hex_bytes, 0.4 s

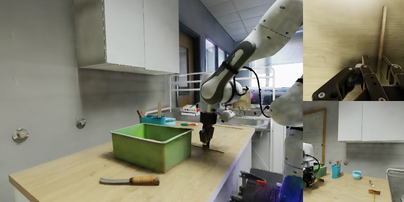R 250 277 814, -8 100 5, -61 -1 -80, 25. Camera 292, 0 6 100, 100 4 0

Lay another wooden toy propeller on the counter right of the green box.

8057FE7FE800800800B80
